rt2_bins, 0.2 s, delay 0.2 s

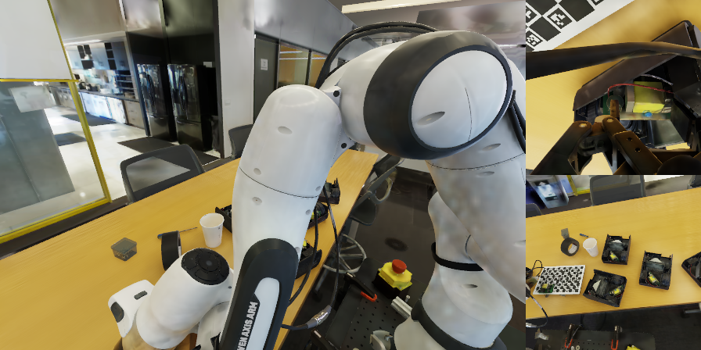R 439 504 69, 33 47 -82, -83 56 -1, 50. Camera 117 462 603, 59 -68 -42, -74 -67 4

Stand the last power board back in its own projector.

0 130 115 141 110 141 114 108
